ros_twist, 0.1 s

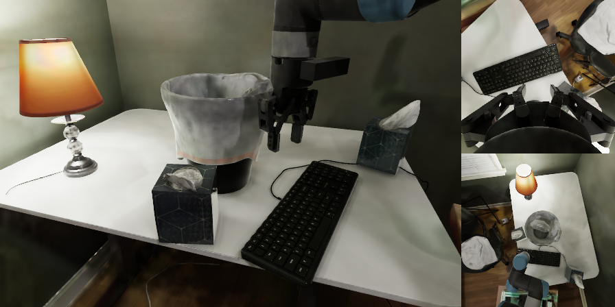R 471 10 214, 0 0 -100, 37 93 0, 56. Camera 317 502 433, 44 -78 -44, -87 -49 0

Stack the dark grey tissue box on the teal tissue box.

twist: {linear: {x: -0.009, y: 0.051, z: 0.009}, angular: {x: 0.00, y: 0.00, z: 0.00}}
gripper: {position: 0.056}
